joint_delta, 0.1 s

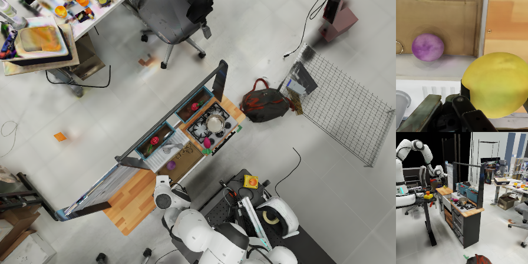R joints 16 40 -3 -121 -11 175 20, 599 160 137, 24 3 -97, -10 99 0, 52. Camera 509 -46 1499, 14 -12 -98, -66 -75 0

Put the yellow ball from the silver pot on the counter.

R557555473576515474551460
